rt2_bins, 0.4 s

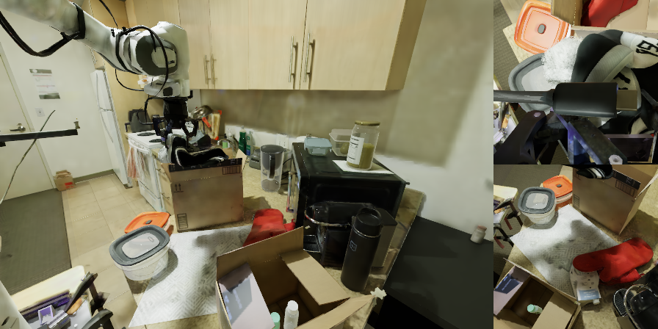R 477 189 424, -2 17 -99, 90 -43 -9, 62. Camera 187 -458 611, 65 67 -36, 72 -70 0

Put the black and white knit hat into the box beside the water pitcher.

0 150 160 128 128 130 110 188
